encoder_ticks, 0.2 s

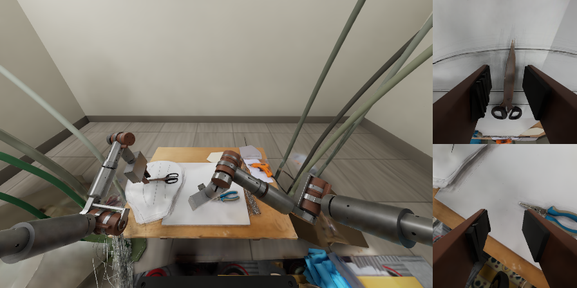R joints -41 99 41 -87 20 101 36, 512 55 115, 36 24 -90, 55 -84 -1, 37. L joints -125 -89 86 -84 -13 114 -113, 681 385 49, 3 -20 -98, 99 16 0, 34. Torso joints 0. Base. Camera 152 2 699, 79 0 -61, 0 -100 0
1576,3179,2513,1057,2271,3196,2462,37,622,1040,3031,1097,1899,3350,758,34,0,0,0,2048

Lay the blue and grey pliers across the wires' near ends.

1576,3179,2513,1057,2271,3196,2462,36,611,1040,3031,1091,1898,3366,754,33,0,0,0,2048
